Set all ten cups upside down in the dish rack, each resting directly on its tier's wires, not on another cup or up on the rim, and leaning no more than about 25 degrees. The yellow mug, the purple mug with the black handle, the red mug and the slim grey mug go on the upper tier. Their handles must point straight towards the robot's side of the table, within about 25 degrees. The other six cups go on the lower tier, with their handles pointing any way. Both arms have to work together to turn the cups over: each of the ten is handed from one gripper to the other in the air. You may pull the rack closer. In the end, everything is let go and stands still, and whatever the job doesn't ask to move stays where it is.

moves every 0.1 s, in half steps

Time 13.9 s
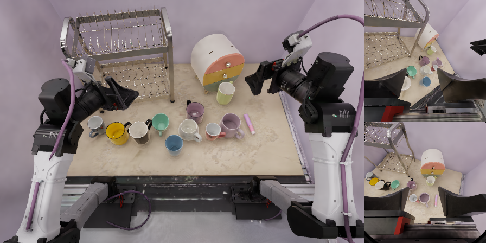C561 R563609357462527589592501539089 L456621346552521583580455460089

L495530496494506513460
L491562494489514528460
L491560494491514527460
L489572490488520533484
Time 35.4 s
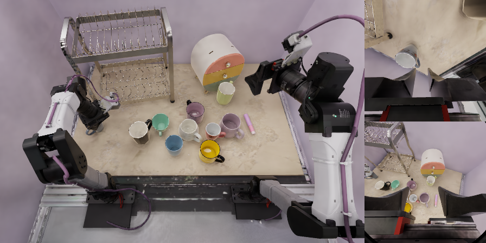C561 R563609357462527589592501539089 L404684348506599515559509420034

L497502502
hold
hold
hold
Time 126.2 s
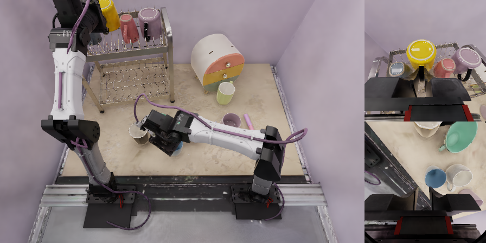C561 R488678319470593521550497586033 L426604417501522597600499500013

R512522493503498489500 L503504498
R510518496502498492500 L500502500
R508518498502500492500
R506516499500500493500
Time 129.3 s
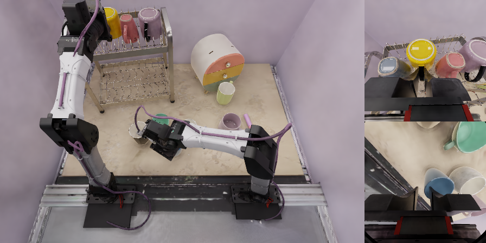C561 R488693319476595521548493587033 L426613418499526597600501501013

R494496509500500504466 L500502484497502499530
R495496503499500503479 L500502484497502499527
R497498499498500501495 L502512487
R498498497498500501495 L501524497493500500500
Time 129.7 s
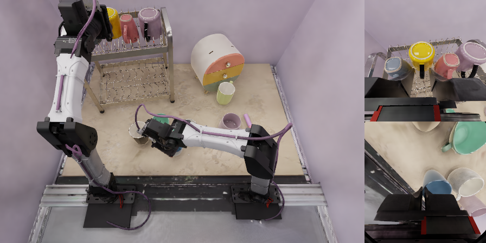C561 R488693321475594522549493587005 L426609416499523597600501501042

R498498497498500501495 L502532503490500499500
L500528504491500501500
R499482498 L501512486493500500500
R499466498 L500502469
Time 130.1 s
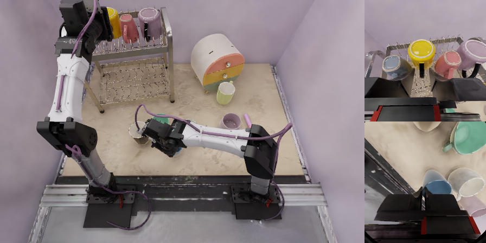C561 R488693320474594521549494587005 L426611416499524597600501501042

R500442500505496501495 L501488443
R498420501511494503495 L500468420
R501414502514492503495 L501450410
R504410502523488503495 L504448404501502497500
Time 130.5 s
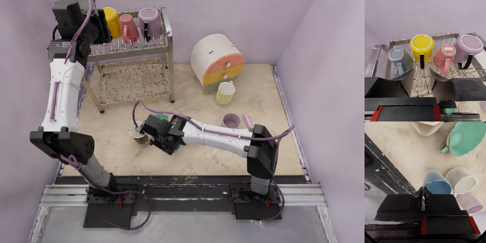C561 R487687321474594522548493588005 L427607405499526597600501501042

R505404504533484504495 L508462406497502495500
R504410502531484505495 L510490428491502494500
R499408505539480507495 L516508430485502491500
R495408515547478509495 L522520428480502486500
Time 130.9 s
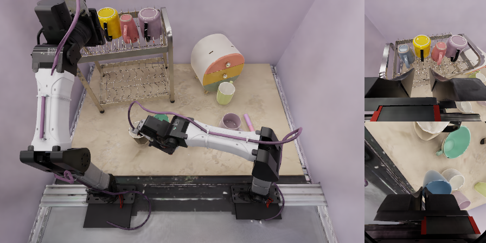C561 R487680321472591530540483590005 L427601393500525597600500500042

R493414519555474509495 L531534420474502481500
R489418521559472508495 L537534414474504476500
R491432524561474507495 L544540415472504473500
R490442530562476506495 L547548420469504472500
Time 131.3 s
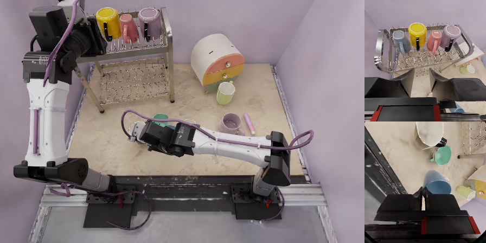C561 R486673322465583544527464589005 L431603381505533594600492498042

R489448532564476505495 L551558427465504470500
R488446533565476507495 L552568431462504469500
R486442534566478509495 L554572434460504468500
R486440534566478509495 L554572434459504467500
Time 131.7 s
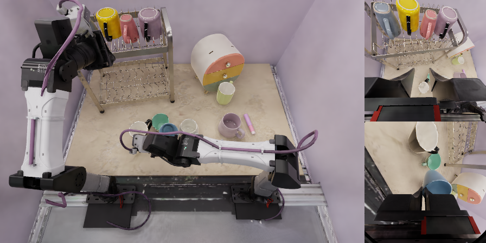C561 R485673325460571558513442581005 L438610372512546588598480497042

R486440534567480510495 L556570435459504467500
R487440532569480509495 L559570436458504465500
R489440528569480509495 L562570436456504466540
R488434526567480510495 L563568438456504466540
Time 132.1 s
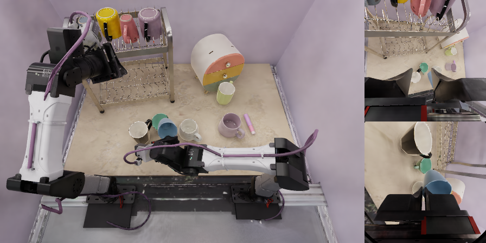C561 R485675329453556568500423564005 L447619363522558578594466498067

R490430522568482512495 L563568438454502467535
R492428521567482513495 L563568438453502465509
R493426516567484513495 L563564438453502465505
R496426512567484513495 L563562438451502466500
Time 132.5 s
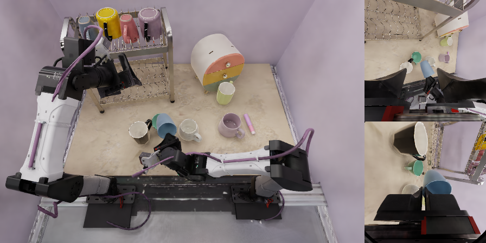C561 R485675331445539574490409540005 L455629355533568565588453504089

R498422508567484513495 L566560439452502468500
R502426503565484514495 L568558439452502468500
R500432500549490515495 L549540454464500475500
R502442499545490512495 L544532457465500477500
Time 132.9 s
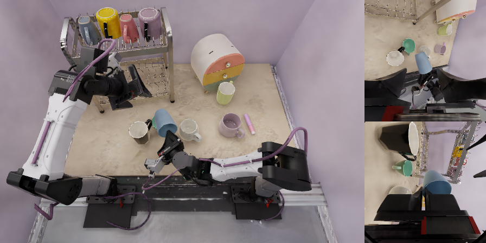C561 R486671332438520576487402515005 L463637349543574551582444511089

R501450497542490512495 L540526462469500479500
R507462496540490508495 L541532459467502480500
R503468493530492507495 L533526466472500484500
R502462496525492510495 L528520469475500485500
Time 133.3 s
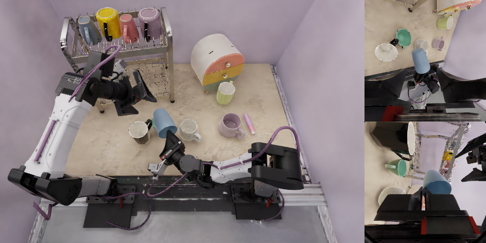C561 R486670332434509575484401499005 L468640345550576542578440516089

R505460497524494513495 L526516473478500487500
R508468498521494511495 L524518474478500487500
R507478496519496507495 L523516477479500489500
R507476496517494508495 L521512478482500490500
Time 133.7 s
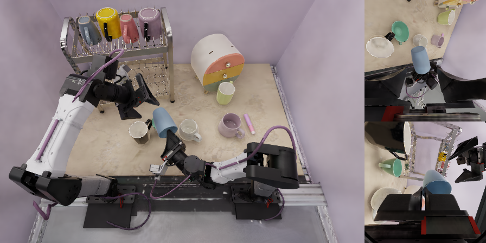C561 R487668331432503573485402490005 L471643342553577536576438520089

R507474496517496508495 L521510480482500490500
R510478496517496508495 L521512480482500490500
R507480496514496508495 L520512483483500492500
R508480498511496510495 L515510486487500494500
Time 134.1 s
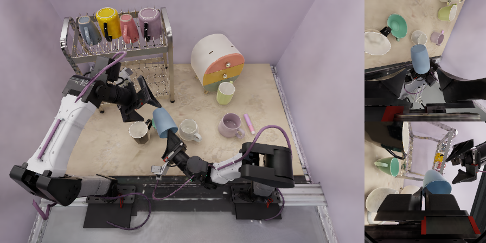C561 R487668331431499572484403483005 L472644340555577532574437523089

R505480497508498509495 L513506490490500495500
R506480499506498510495 L507504493492498495500
R503482498504498510495 L507502493492498495500
R503484498502498508495 L506502494493498497500
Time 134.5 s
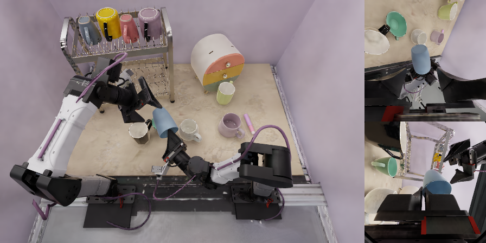C561 R487667331431496572486403481005 L473645340556577531574437524089

R503488498501500506495 L507500496493498497500
R504492500 L506502494493500497500
R503494501 L504502495
R502496499 L502502496
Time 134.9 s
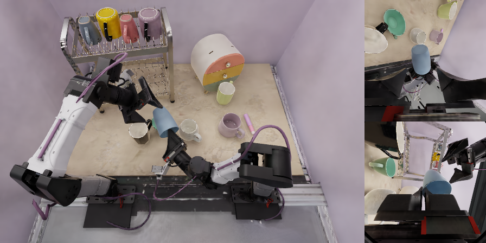C561 R488666331430494572488403480005 L474644340557576530572436525089

L501504497
L499504498
L499504498
L499504498
L500504500
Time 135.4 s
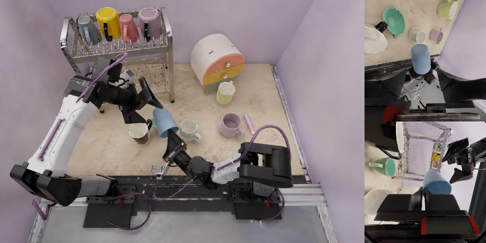C561 R488666331430494572489403480005 L474644339557576530572436526089

L498504501
hold
hold
hold
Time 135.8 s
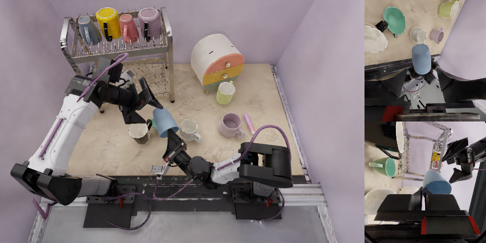C561 R488666331430494572489403480005 L474645339557577529572436526089

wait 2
L511518507505492501500
L522536513511486503500
L520536514511486503500
L519526524514486501500
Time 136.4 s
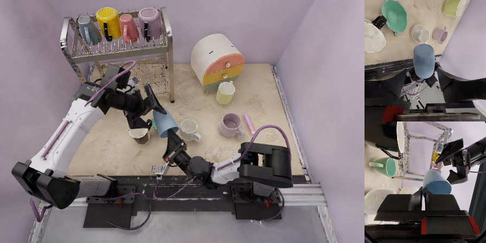C561 R488666331430494572488403481005 L477651338556578527573438528089

L517510536518488498500
L517516536516490500500
L517516532512492500500
L515514528512494500500
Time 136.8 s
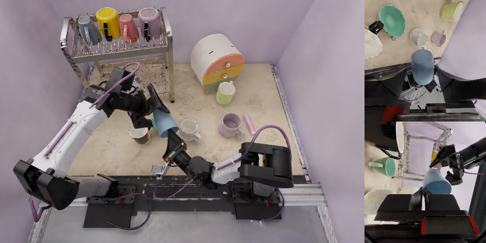C561 R488666331430494572488403480005 L480654340555577532572437528089

L512514528510494501500
L511518526507494500500
L510520524505494501500
L510520524505494501500
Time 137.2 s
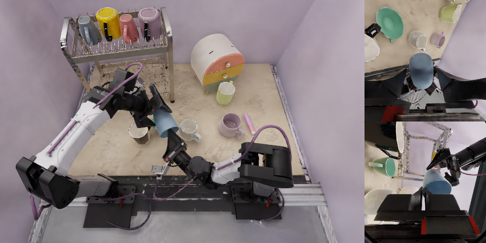C561 R488666331430494572488403480005 L481655342556576533572436528089

L511518522505496501500
L507512519505496501500
L503508517505496501500
L499506514507496503500
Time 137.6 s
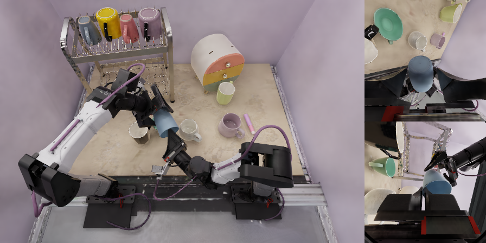C561 R488666331430494572488403480005 L482657343556576532572436528089

L498506513507496503500
L498506513507496503500
L500506512505496501500
L499504510505496501460
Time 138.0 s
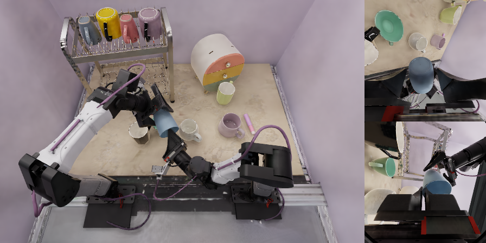C561 R488666331430494572488403480005 L482658344555576534572436528083

L500502507503496501460
L500498504503498501460
L499496503502498499460
L501496502502498499460
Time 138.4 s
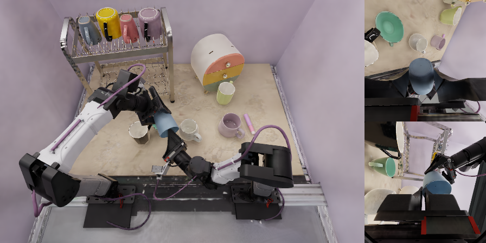C561 R488666331431494572488403481005 L482658344555576535572436528064

L501496502502498499460
L501496502
hold
hold
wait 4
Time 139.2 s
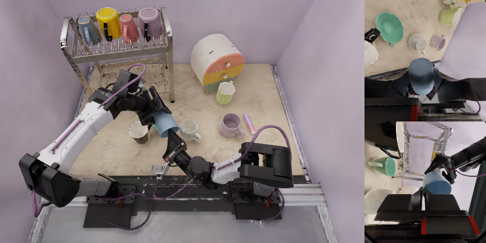C561 R488666331431494572488403481005 L483658344554576535572436527064

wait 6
R500500500501498502529
R500498500501498502529
R500500500500498500525
L498502497
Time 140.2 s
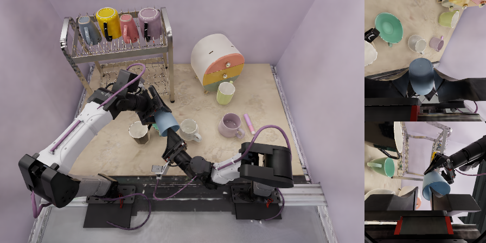C561 R488665331431493572489403480033 L483657345554576537570435529064

R500504500 L498504497499506503490
R500504500 L497504495499506503490
R501506502 L499504494499506503490
R509508485 L497502499499506503490
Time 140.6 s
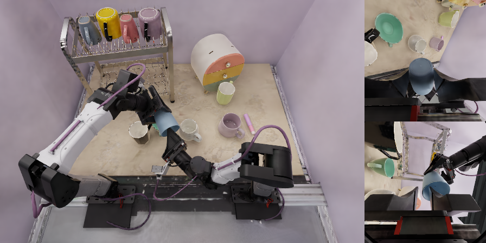C561 R488665331430493571490403480033 L483657345554576537571435529064

R517512471 L494502506
R532516445 L487498522
R540516427 L481494538
R535508446 L486492534
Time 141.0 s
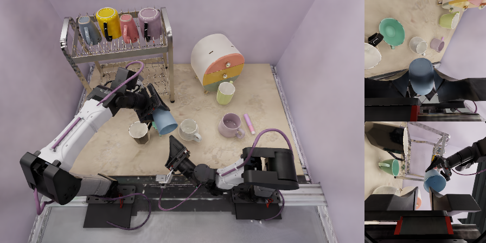C561 R490668322427495568488403480033 L481657348553576537571436528064

R539504467495512508500 L483490538507500500490
R544506485488518512500 L485490540514496501490
R550512493479520515500 L478486556527490502490
R547518497472520519500 L475482571540482504490
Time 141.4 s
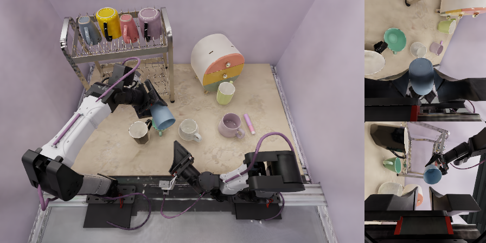C561 R495667318430494572493401485033 L478657353552574543571435526064

R547522516465524524500 L472484580548478506490
R545534528461524521500 L467486581553474505490
R542542538459526521500 L466482586557470505490
R540544546457526522500 L466480591560468506490
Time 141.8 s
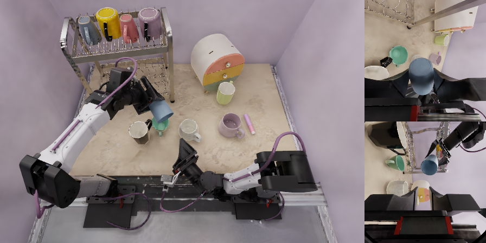C561 R499667320436496577505400499033 L475657361546566559571433521064

R541546559455530523500 L467476593561468505490
R540544565455530525500 L468472594562466506490
R534536568454530528500 L468470594564466505490
R531530570453528531500 L467466593564466505490
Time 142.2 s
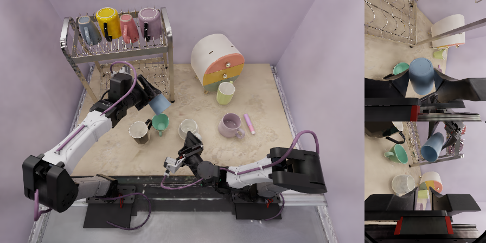C561 R507672331449507586520404519033 L470660372532550580571431514064

R527526570454526533500 L465462589565466507490
R527528570453524531500 L464460587565466507490
R527530570453522531500 L463464588565464510490
R528530572452522529500 L460472588561462512490
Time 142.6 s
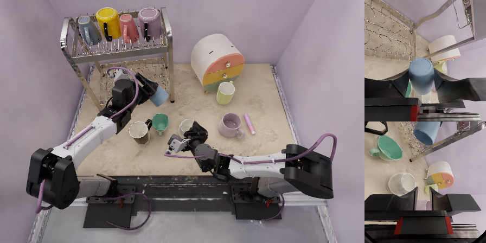C561 R512673344460517590540414533033 L466659383518529594573432507064

R530526573452522529500 L454474586559460516490
R532524572452520529500 L450470582559460516490
R536522570452520529500 L442468582555460521490
R537520569453518531500 L439472580549460522490
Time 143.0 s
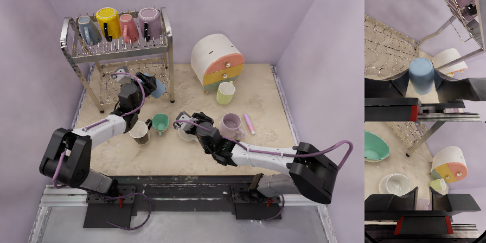C561 R520674357469530590557430543033 L461661394502510600579439504064

R523518545462512523500 L450470556536468518490
R521518541464510522500 L449478559530470519490
R521518541465510519500 L446478566527470521490
R523516545468510520500 L448484569521472520490
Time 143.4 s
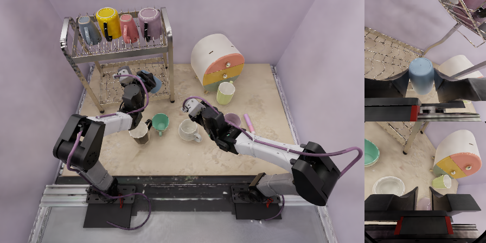C561 R525674365471539587568444547033 L456664402490500600585447508064

R527516549469514519500 L448500572514474522490
R524526544465510516500 L449504571512476523490
R527528544464510515500 L449508578510476524490
R520524537471508513500 L457508564508480521490
